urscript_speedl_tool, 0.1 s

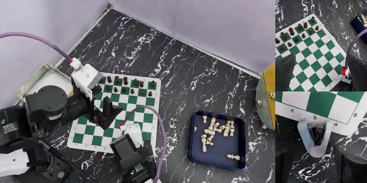R -13 732 45, -6 94 33, 98 -1 21, 69. L -89 526 208, 69 40 61, 71 -18 -69, 93. Camera 768, -1 92 40, 100 1 0

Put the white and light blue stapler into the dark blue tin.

speedl(in_tool([0.000, 0.000, 0.000, 0.02, 0.00, 0.00]), a=5) # right
rq_move(62) # right
speedl(in_tool([0.000, 0.000, 0.000, 0.00, 0.00, 0.00]), a=5) # left
rq_move(0) # left
